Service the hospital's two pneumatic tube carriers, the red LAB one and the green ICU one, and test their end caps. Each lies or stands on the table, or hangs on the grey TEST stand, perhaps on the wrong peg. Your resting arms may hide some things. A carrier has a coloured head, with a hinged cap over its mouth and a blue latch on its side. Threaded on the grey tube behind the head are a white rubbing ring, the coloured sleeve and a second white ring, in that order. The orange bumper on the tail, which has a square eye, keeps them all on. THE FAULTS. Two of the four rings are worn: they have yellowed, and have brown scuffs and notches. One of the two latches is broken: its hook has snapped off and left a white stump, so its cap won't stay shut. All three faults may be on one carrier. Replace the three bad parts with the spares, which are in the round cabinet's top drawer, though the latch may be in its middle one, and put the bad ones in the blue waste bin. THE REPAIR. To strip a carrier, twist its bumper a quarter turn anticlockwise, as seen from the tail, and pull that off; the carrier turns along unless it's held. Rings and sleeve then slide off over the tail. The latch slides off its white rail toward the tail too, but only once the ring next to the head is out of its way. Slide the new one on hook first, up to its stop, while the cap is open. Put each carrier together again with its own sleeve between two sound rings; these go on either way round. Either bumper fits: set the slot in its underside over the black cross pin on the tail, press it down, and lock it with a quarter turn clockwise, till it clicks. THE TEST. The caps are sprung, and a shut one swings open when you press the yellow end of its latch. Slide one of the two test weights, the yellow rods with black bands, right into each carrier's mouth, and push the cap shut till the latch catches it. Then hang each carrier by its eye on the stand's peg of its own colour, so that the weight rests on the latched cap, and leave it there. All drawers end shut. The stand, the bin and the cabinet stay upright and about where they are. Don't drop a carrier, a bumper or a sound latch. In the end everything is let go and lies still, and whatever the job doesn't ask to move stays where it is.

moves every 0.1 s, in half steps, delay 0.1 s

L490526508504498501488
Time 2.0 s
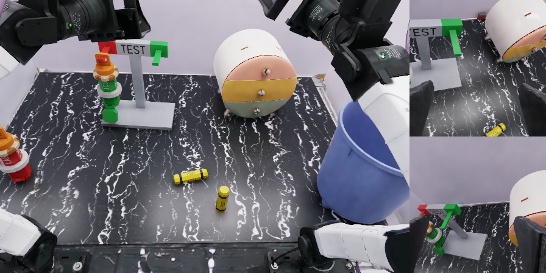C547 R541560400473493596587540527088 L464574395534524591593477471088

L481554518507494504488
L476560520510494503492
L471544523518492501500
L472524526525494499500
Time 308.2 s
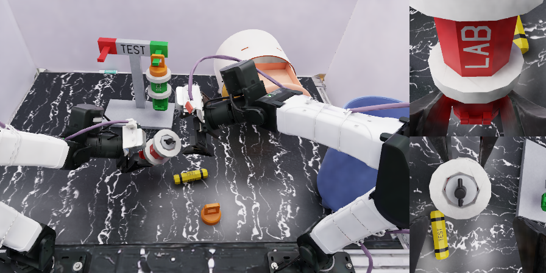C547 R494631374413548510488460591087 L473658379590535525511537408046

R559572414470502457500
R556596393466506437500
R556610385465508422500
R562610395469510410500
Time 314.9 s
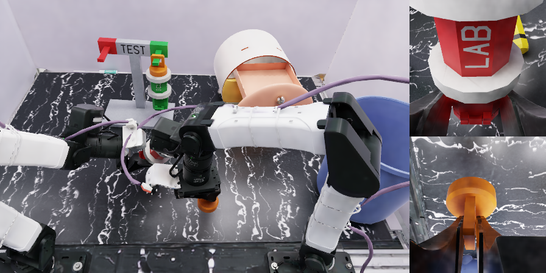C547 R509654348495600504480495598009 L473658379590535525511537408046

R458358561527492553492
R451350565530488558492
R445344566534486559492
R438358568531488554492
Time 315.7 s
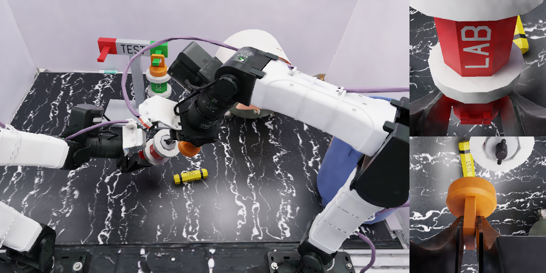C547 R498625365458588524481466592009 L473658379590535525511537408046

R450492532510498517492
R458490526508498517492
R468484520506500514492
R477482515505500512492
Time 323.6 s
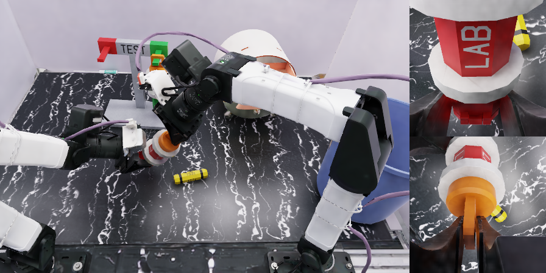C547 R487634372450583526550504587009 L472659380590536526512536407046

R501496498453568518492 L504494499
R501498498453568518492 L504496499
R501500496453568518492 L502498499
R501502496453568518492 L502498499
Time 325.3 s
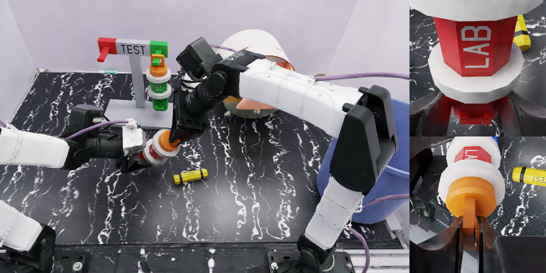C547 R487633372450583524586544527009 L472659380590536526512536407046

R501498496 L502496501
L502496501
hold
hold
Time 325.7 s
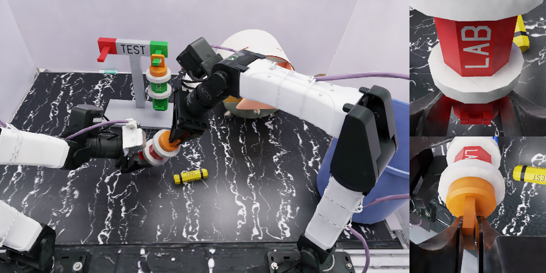C547 R487633372450584523586544526009 L473659380590535525512535407046

L499496502
L499496502
L499496502
R500500500502498501532 L499496502
R500500500502498501532 L499498502
R500500500502498501528
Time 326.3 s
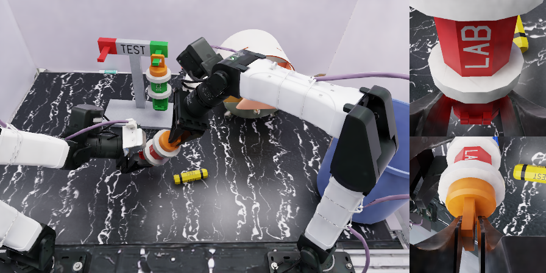C547 R487633372449583522586545524038 L474657379591533524510537408046

L492508506497496503490
R503502503 L490508506497496503490
L492508506497496503490
L493508504497496503490
R516478494 L493508504497496503490
R532454488 L493508504
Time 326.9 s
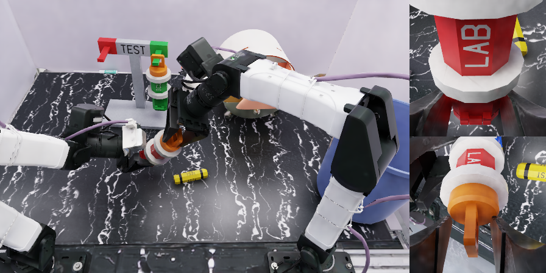C547 R487633371449583522586546525039 L474657379591533523510537408046

R547430480 L495508503
R556408476 L495508503
R557408474485508508500 L495508505497496503490
R554424471469516516500 L495508505497496503490
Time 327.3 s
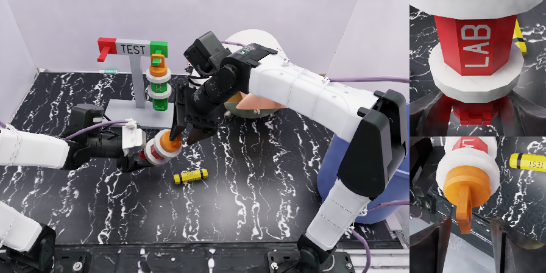C547 R493625370450583523586545525039 L474657379591533523510537408046

R556446463444524524500 L506482502518504501490
R550456456426532529500 L517458498540514498490
R541448449415536537500 L531428492565522497490
R534440443412536540500 L541406488583528494490
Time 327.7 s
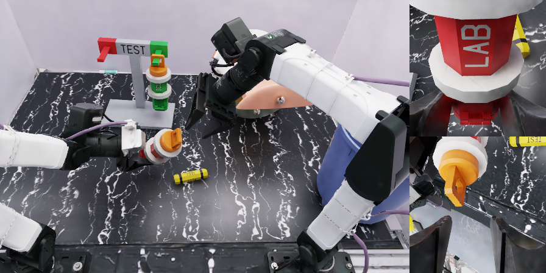C547 R502620369444582511583556499039 L475653380592530524507548413046

R530432442409536544500 L548398478590532489490
R528426443409536545500 L544402475592532488490
R524424451415534545500 L540408467592530488490
R518422455420530542500 L540410461592530488490
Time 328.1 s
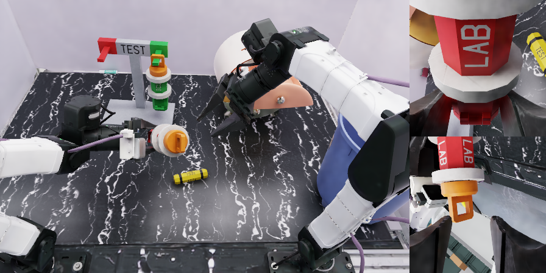C547 R508614366430572496567563462039 L482635378597515519499581442046

R513428462434522536500 L537410454593528486490
R507436469446516531500 L536406454594526484490
R504452472461510522500 L532406451595522480490
R501462475471506517500 L529406448595518478490
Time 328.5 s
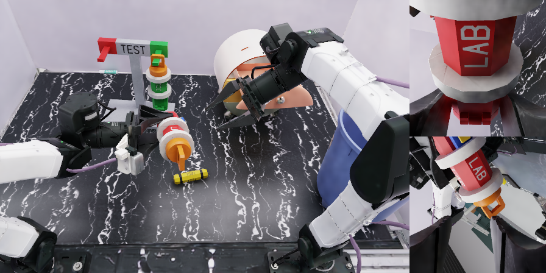C547 R510608364421561489554560442039 L488621372600502507500599483046

R500468477478504513500 L524412451587514478490
R500472479483502510500 L518420455579510478490
R501476482485502508500 L511436466562506480490
R501476482485502508500 L508448477550502483490
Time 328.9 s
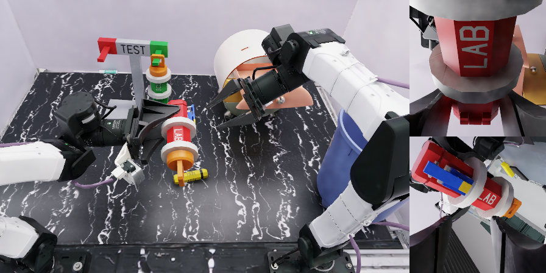C547 R509606363420559488553559439039 L492608364599491494510597522046

R502480484488502507500 L505468489530498488490
R501484490490500506500 L504484499517496492490
R501492496495500503500 L504494507507494496490
L503500511501492498490
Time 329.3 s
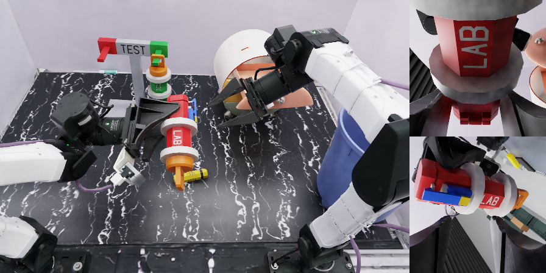C547 R510604361418555485550557435039 L492604361599488490515593535046

L503502513499492498490
R499500504 L505502514496492499490
R499500504 L503502513496492499490
R499500504 L503504513496492499490
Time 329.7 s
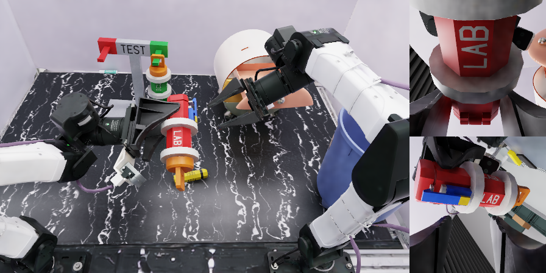C547 R510604361418555485550557435039 L492604361599487490515592536046

R499500504 L501504513496494499490
R499500504 L499504510
R499500504 L499502504
R499500504
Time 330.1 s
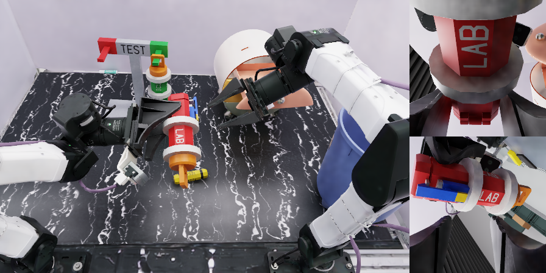C547 R510604361418555485550557435039 L493605363599487493514593535046

R499500504
R499500504
R499500504
R499500504
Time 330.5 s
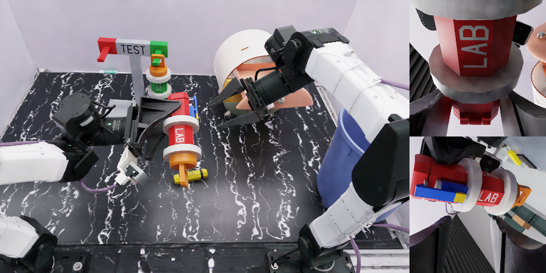C547 R510603361418555485550557435039 L493604362599487494515592535046

R499502504
R499502504
R499504504
R499504504
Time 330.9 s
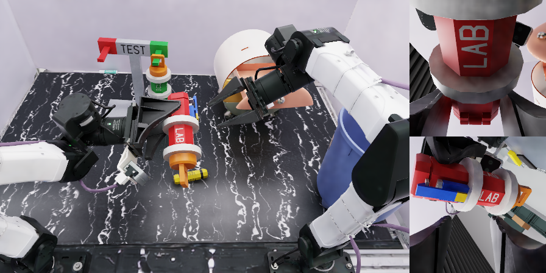C547 R510603361418555485550558435039 L493604362599487493515593535046

hold
hold
hold
hold
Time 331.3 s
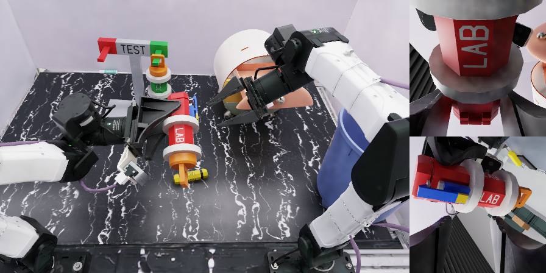C547 R509604361418555485550558436039 L493604362599487493515593535046

hold
R501502498500500500460
R501500498500500500460
R501500498500500500475
hold
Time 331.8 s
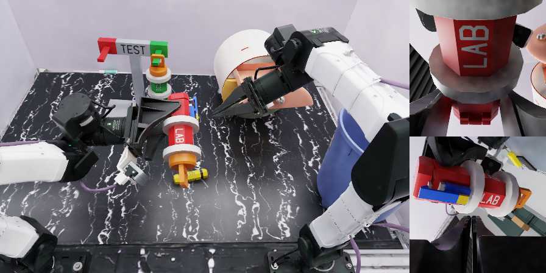C547 R509604361418555486550558436000 L493604362599487493515593535046

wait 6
R484506500501496498500
R470510502501492498500
R470510502501492498500
R469510506501494498500
R473506509502496499500
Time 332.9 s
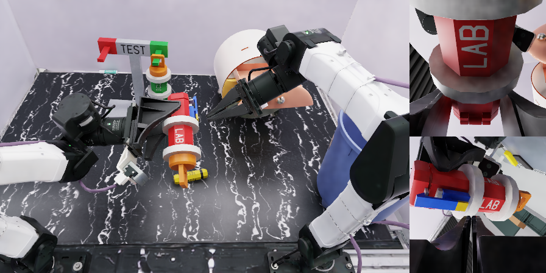C547 R506605361419556482553557437000 L493604362599487493515593535046

R473502509
R473500507
R475500508
R475500508
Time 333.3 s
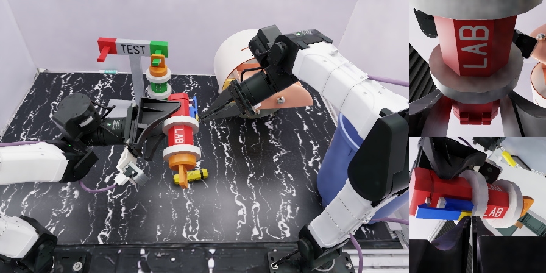C547 R503606361420557482554557439000 L493604362599487493515593535046

R481500507
R481502507
R479504507
R481504507
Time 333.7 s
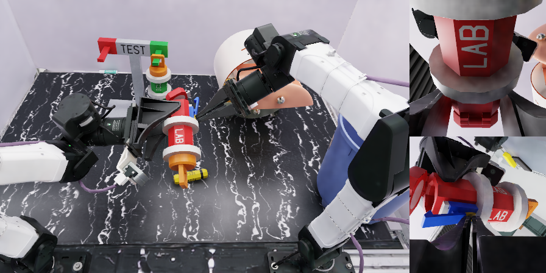C547 R501606361420557482554557439000 L492604362599487493515593535046

R484504506
R486502505
R486502505
R486502505
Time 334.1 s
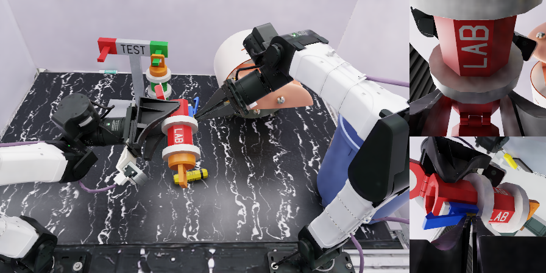C547 R501606361420557483554557438000 L492604362599487493515593535046

R486502505
R486502505
R487502503
R489502503
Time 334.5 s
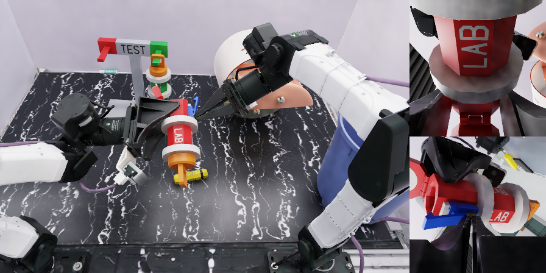C547 R501606361420557483554557438000 L492604363599487494515593535046

R489502503 L504498499
R489502503 L504498499
R489502501 L504498499
R489502501 L504498499
R489502503 L504498499
R489502501 L504498499
R489502503 L504498499
R505498505 L504498499
R519494507 L504498499
R527492507 L504498499
R533490507 L504498499
R536488504
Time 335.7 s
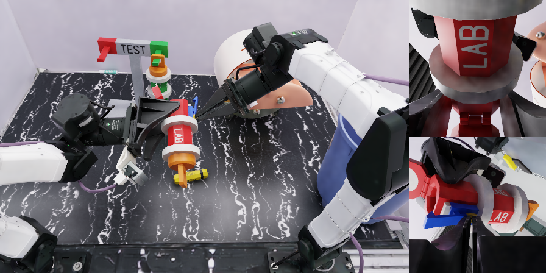C547 R502606363420558483554557438000 L492604362599487493515593535046

R532486496
R529486491495496503500 L499498504
R529484491495496505500 L499498504
R529484493495498505500 L499498504
